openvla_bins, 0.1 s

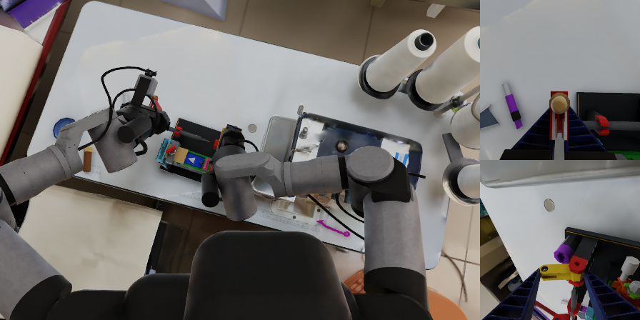R -41 -52 1089, -4 -37 93, -29 89 34, 59. L -217 -129 1092, 17 -35 92, 95 31 -6, 12. Camera 1159, 0 -18 -98

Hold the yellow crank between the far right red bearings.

128 128 128 128 128 128 47 129 128 128 128 128 128 0
